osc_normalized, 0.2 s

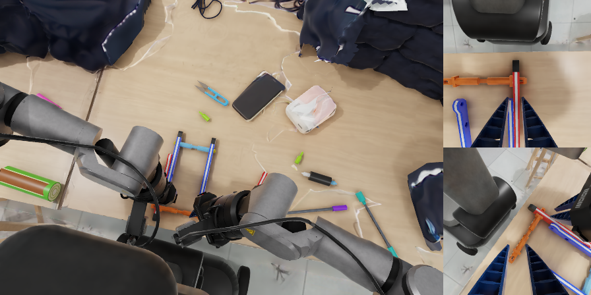R 169 -59 104, -23 50 -83, 77 62 16, 24. L 198 61 60, -21 -2 -98, -5 100 -1, 19. Camera 189 -120 911, 21 6 -98, 26 -97 0

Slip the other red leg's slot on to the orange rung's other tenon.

[0.003, -0.054, 0.028, -0.049, -0.051, 0.098, 0.51, 0.000, 0.000, 0.000, 0.000, 0.000, 0.000, 0.63]
